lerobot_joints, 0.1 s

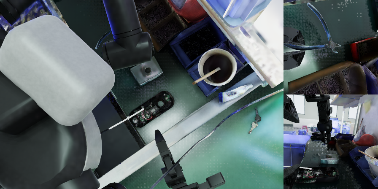R joints 34 -41 -19 -118 -97 66 20, 229 -141 178, 26 92 -29, 5 -31 -95, 92. L joints -93 17 -125 -117 -116 -87 6, 330 205 80, 15 43 -89, 95 -31 1, 11. Camera 132 -191 1111, 13 19 -97, 83 -56 0
{"right_j1.pos": 34.4, "right_j2.pos": -40.6, "right_j3.pos": -18.8, "right_j4.pos": -118.0, "right_j5.pos": -97.2, "right_j6.pos": 66.4, "right_j7.pos": 20.3, "right_grip.pos": 100, "left_j1.pos": -93.2, "left_j2.pos": 17.0, "left_j3.pos": -124.6, "left_j4.pos": -117.1, "left_j5.pos": -116.2, "left_j6.pos": -86.7, "left_j7.pos": 5.7, "left_grip.pos": 12}

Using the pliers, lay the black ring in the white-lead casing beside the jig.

{"right_j1.pos": 34.4, "right_j2.pos": -40.6, "right_j3.pos": -18.8, "right_j4.pos": -117.9, "right_j5.pos": -97.2, "right_j6.pos": 66.4, "right_j7.pos": 20.3, "right_grip.pos": 100, "left_j1.pos": -88.9, "left_j2.pos": 11.4, "left_j3.pos": -131.0, "left_j4.pos": -108.1, "left_j5.pos": -114.2, "left_j6.pos": -82.7, "left_j7.pos": 0.7, "left_grip.pos": 0}
